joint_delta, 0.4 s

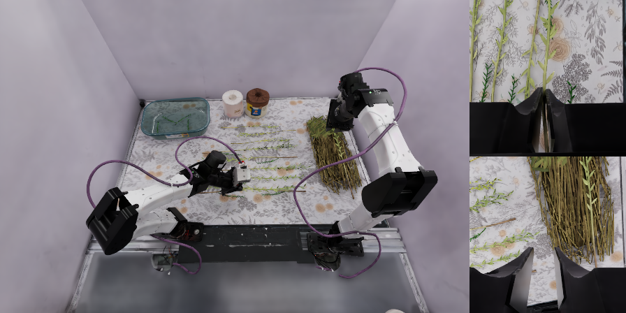R joints 7 97 102 -65 7 14, 380 -268 229, 50 -8 -86, -14 -99 1, 25. L joints -39 65 28 -8 34 30, 171 66 76, 13 -80 -58, -99 -14 -2, 5. Camera -145 41 850, 51 7 -86, 9 -100 -3

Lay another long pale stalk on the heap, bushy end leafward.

R516501498495507519501 L299598754438069136495
